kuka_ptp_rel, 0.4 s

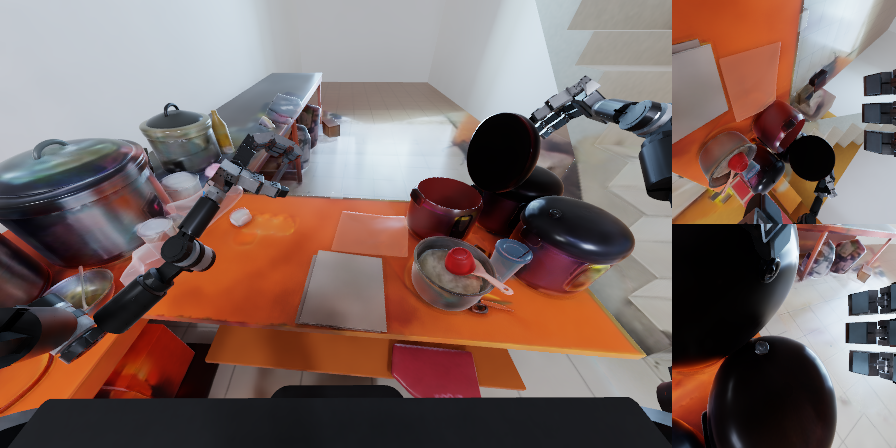R joints 5 32 49 -24 42 25 22, 859 -688 422, 18 59 -78, -49 75 45, 88, tips -109 -50 140, -141 -150 138, -115 -170 138, -90 -189 129. L joints -106 -43 -70 112 -121 19 -136, 574 137 370, -5 -79 -61, 100 -2 -5, 114, tips -111 43 144, -160 173 129, -136 196 129, -107 213 120. Torso joints 16. Base. Camera 37 1 686, 75 0 -66, 0 -100 0

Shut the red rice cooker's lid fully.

R: PTP_REL {A1 -0.79, A2 -0.48, A3 -0.93, A4 -1.19, A5 -1.11, A6 0.28, A7 2.61}
R: GRIP(87.6)
L: GRIP(113.7)
